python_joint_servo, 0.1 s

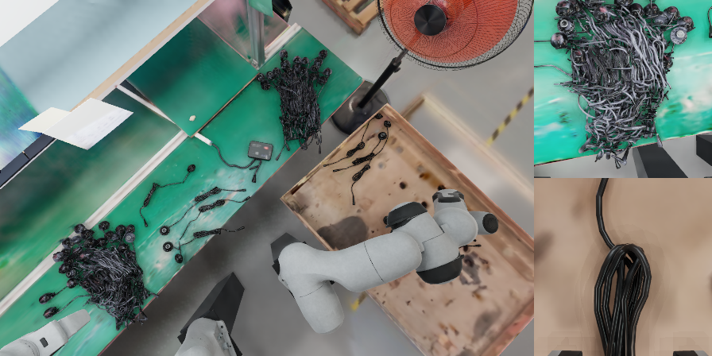R joints -98 65 -14 -84 24 145 -131, -243 -867 54, 1 0 -100, 78 -62 1, 47. L joints 11 -37 18 -155 10 120 65, 307 397 453, 4 -3 -100, 0 -100 3, 78. Camera 226 -239 1246, 13 -10 -99, -59 -81 0
right.servo_j([-1.716, 1.129, -0.245, -1.466, 0.421, 2.539, -2.294])
right.gripper.move(0.047)
left.servo_j([0.189, -0.645, 0.320, -2.706, 0.174, 2.099, 1.137])
left.gripper.move(0.078)

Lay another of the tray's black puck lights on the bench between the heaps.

right.servo_j([-1.669, 0.987, -0.284, -1.579, 0.401, 2.505, -2.291])
right.gripper.move(0.048)
